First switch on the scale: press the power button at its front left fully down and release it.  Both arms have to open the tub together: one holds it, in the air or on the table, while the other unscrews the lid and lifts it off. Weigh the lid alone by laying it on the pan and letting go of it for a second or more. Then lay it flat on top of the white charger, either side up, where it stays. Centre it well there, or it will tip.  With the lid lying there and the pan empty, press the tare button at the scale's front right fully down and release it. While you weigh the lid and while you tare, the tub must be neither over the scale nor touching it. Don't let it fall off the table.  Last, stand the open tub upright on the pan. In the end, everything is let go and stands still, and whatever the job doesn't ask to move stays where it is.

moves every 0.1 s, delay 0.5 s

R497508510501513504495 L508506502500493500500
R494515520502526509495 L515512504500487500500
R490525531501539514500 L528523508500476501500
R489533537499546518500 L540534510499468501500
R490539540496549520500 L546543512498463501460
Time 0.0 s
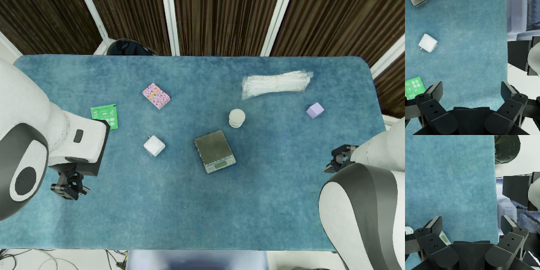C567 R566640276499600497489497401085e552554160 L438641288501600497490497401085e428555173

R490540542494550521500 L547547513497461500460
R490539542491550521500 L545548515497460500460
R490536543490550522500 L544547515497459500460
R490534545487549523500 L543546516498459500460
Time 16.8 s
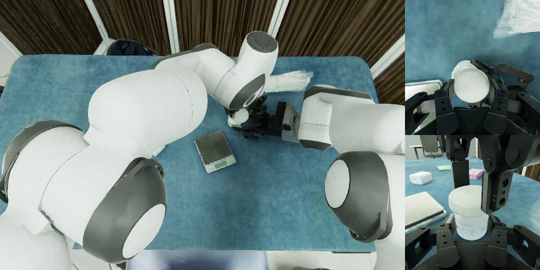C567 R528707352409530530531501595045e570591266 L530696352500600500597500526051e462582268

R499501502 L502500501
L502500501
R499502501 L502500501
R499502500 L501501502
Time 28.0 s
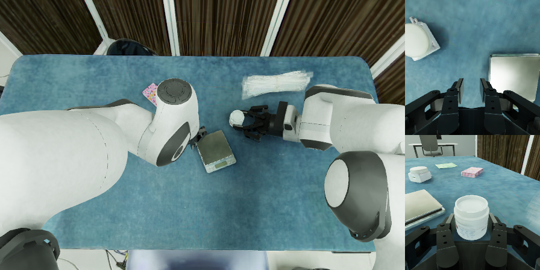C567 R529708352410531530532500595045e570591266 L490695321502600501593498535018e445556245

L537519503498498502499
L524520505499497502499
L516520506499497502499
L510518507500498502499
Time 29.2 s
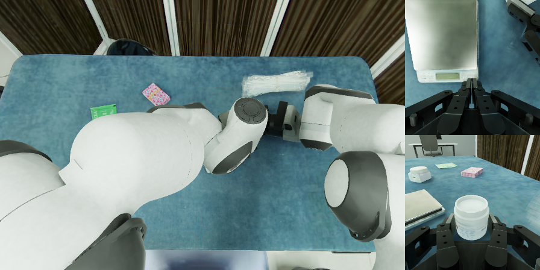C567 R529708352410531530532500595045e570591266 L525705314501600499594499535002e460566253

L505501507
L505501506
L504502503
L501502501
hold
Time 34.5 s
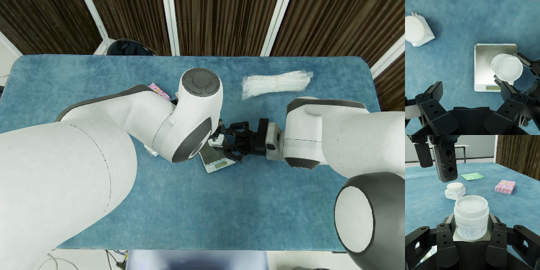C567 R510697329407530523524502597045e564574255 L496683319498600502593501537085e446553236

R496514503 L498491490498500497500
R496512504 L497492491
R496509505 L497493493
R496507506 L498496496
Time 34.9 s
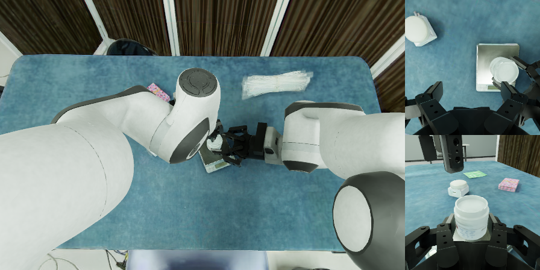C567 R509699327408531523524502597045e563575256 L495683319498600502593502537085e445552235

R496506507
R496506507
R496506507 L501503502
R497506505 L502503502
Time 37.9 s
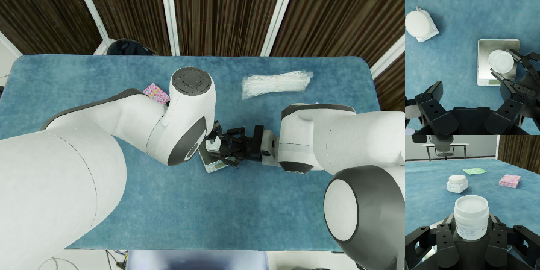C567 R508703327408531523524501597045e563578258 L494680316500600500593500537085e444551233

R500501500500500500540
R500501500500500500531
R512495497500500500518
R523490495500500500505
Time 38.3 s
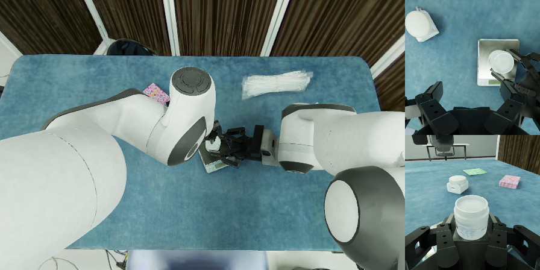C567 R508703327408531523524500597045e562577258 L494680316500600500593500537085e444551233

R536476491
R546464488
R542462487
R534464487
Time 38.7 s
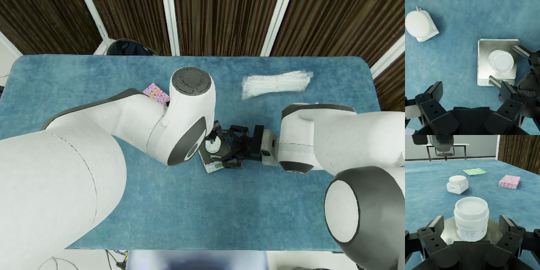C567 R508703327408531523524500597082e563577258 L494680316500600500593500537085e444551233

R521474488
R512484489498497500500
R505494490497497500500
R504500491497497500500
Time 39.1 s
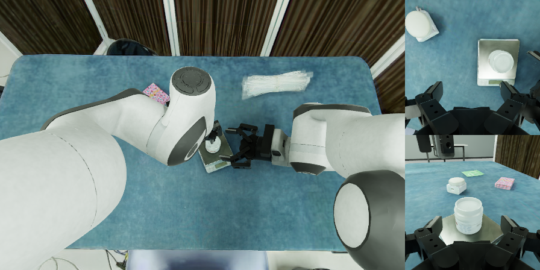C567 R514699327408530525525499597085e564574256 L494680316500600500593500537085e444551233

R504502493497497500500
R504503494497497500500
R504502495497497500500
R504502495497497500500
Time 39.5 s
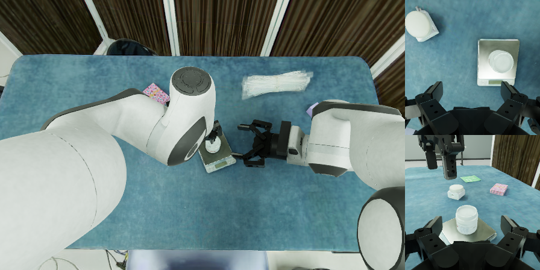C567 R523689325408530526527498596085e566568248 L494680316500600500593500537085e444551233

R504501497
R504500499
R502500501
R500500503
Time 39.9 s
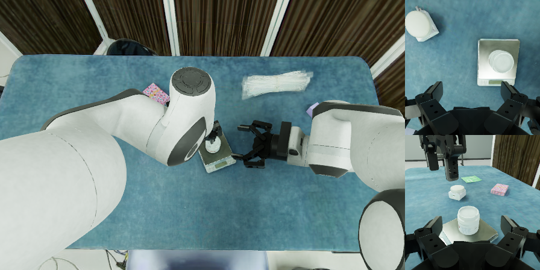C567 R523689324408530526526499596085e566567248 L494680316500600500593500537085e444551233

R498500503
R497501503
R498501502
R500502501
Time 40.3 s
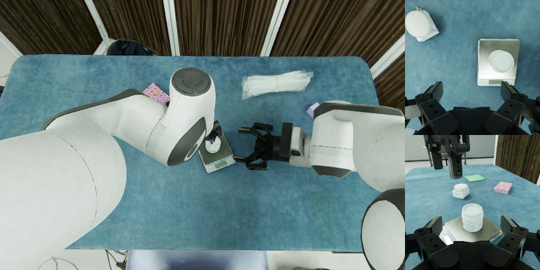C567 R524689323408531523525501597085e567567248 L494680316500600500593500537085e444551233

R501503500
R501503500
R501503500
R501503500
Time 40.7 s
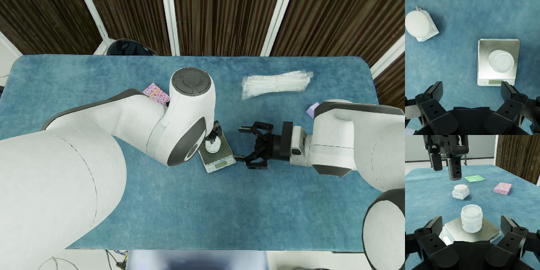C567 R524689323408530523524501597085e567567248 L494680316500600500593500537085e444551233

R501503500
R500503500
R500502500
hold
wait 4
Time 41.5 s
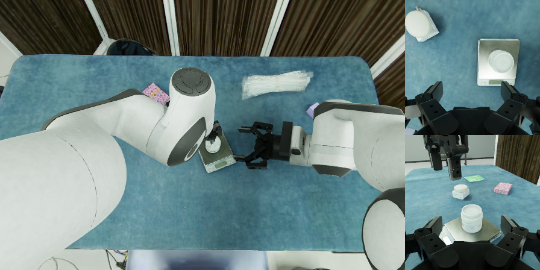C567 R524689323407530523524501597085e567567248 L494680316500600500593500537085e444551233

hold
hold
hold
hold
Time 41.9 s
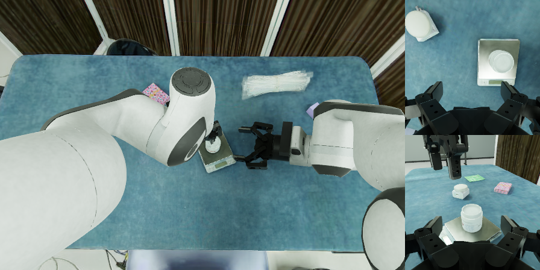C567 R524689323408531523524501597085e567568248 L494680316500600500593500537085e444551233

hold
hold
hold
hold
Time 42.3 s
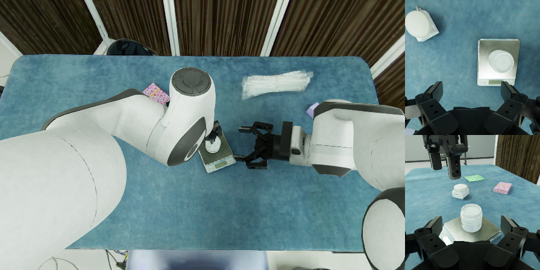C567 R524689323408531523524501597085e567568248 L494680316500600500593500537085e444551233

hold
hold
hold
hold
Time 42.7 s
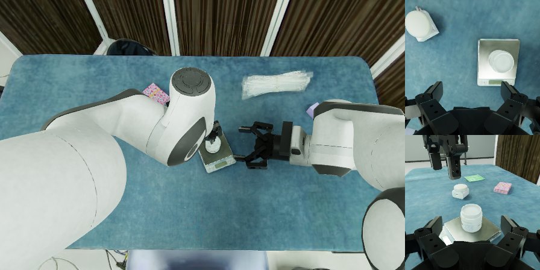C567 R524689323408531523524501597085e567568248 L494680316500600500593500537085e444551233

done
